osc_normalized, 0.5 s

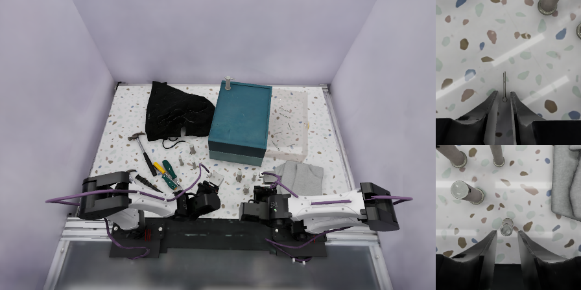R 108 -164 61, 72 2 -70, 3 -100 -1, 27. L 137 27 19, 69 -38 -62, -49 -87 -1, 13. Camera -184 -15 979, 50 2 -87, 2 -100 -1

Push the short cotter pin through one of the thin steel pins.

[0.047, 0.005, -0.046, -0.002, 0.002, 0.012, 0.35, 0.002, -0.002, -0.004, -0.012, -0.002, 0.001, 0.70]
